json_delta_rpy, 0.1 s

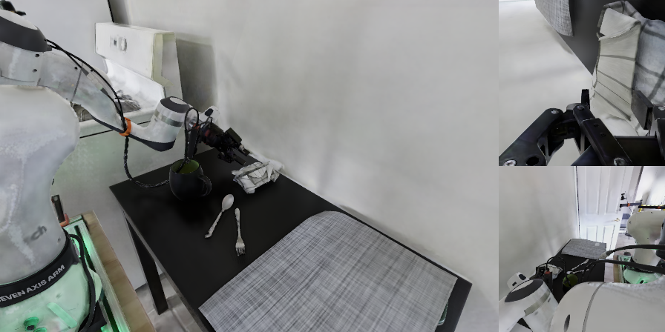R 571 147 79, 33 -87 -38, -2 39 -92, 43. Camera 91 -423 514, 56 63 -53, 76 -65 2

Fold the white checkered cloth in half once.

{"arm": {"position": {"x": 0.0, "y": 4.5, "z": 3.7}, "rotation": {"roll": 2.1, "pitch": 0.2, "yaw": -0.1}, "grip": 0.52}}
